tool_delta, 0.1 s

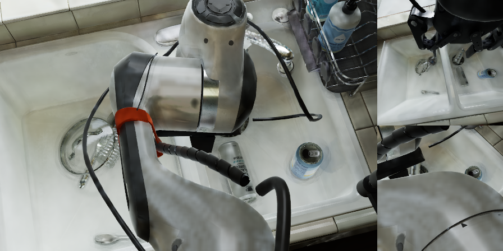R 3 835 336, -11 99 -2, 99 11 5, 88. Camera 1001, 0 94 35, 100 0 0

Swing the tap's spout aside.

R562568497492509499500
